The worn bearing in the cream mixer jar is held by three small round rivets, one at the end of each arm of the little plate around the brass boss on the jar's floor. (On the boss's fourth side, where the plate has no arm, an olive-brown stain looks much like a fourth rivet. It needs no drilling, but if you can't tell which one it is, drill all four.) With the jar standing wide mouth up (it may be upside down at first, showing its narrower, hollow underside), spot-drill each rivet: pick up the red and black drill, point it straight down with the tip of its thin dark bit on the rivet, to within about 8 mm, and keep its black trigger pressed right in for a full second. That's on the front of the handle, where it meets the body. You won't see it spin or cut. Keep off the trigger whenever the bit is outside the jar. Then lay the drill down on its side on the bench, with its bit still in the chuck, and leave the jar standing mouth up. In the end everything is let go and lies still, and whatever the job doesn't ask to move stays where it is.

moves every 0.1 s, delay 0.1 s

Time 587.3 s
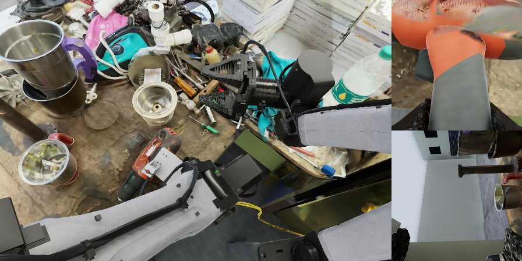C564 R503587320401500511500600495084 L493631285471584546558477578043

L425477492506503547490
L424477492506503548490
L424477492506503548490
L426475493505503547490
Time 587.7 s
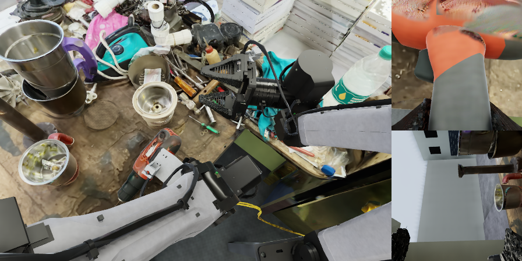C564 R503587320401500511500600495084 L492632285469583546558477579043

L432471495505504544490
L439469498505504541490
L445470500506504539490
L449474500505504537490
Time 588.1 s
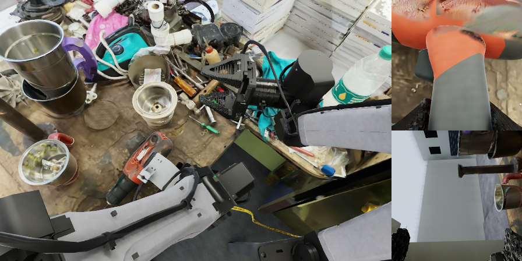C564 R503587320401500511500600495084 L487634283462580546559483579043

L451477498503504536490
L453477498503505535490
L454474499504505534490
L455471500504505533490
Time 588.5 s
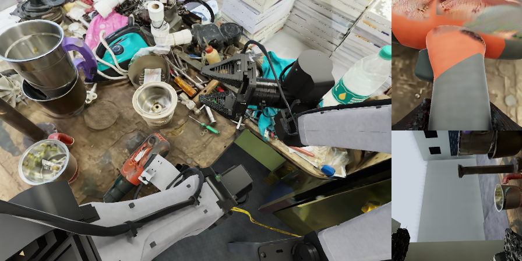C564 R503587320401500512500600495084 L486636283458579545559486580043

L455469501505505532490
L455468501505505532490
L455468501505506532490
L455468500504506533490
